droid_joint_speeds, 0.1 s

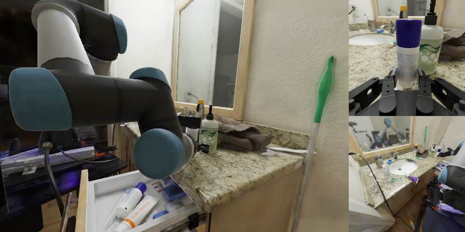R joints -281 -45 79 -61 -35 203, 604 221 49, -33 91 -26, 94 34 0, 35. Camera 846 -189 217, -61 78 -15, 79 62 4

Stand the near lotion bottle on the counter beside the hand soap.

[0.00, 0.06, 0.01, -0.07, 0.00, 0.00, 1.00]
